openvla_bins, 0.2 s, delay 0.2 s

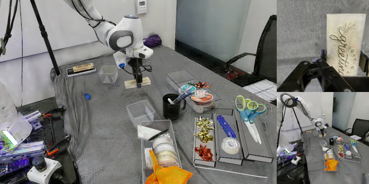R -4 -47 1024, 7 81 58, -23 -55 80, 51. Camera 618, -7 -82 -57

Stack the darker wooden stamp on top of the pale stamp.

95 107 149 127 126 126 37
